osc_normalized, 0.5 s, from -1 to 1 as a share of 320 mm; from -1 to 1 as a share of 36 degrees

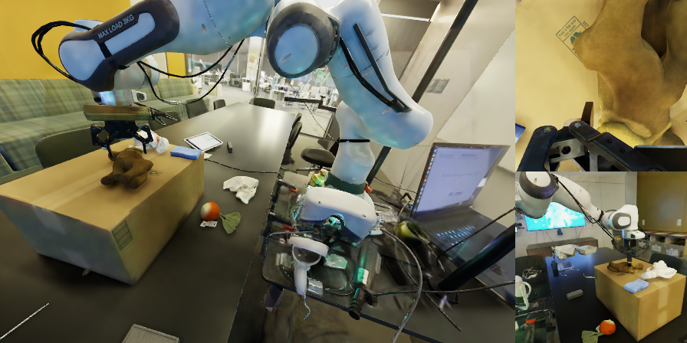R 722 189 315, 0 2 -100, 62 78 1, 85. Camera 198 563 625, 17 -84 -52, -95 -28 15

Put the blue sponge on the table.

[-0.127, -0.267, 0.086, -0.008, 0.003, 0.877, -1.00]
